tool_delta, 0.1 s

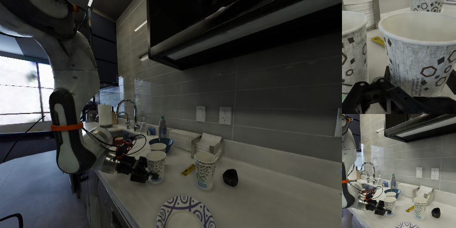R -59 299 453, 97 25 6, 6 0 -100, 76. Camera 340, 0 10 100, 100 0 0

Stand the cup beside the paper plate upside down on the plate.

R494499504500497500495
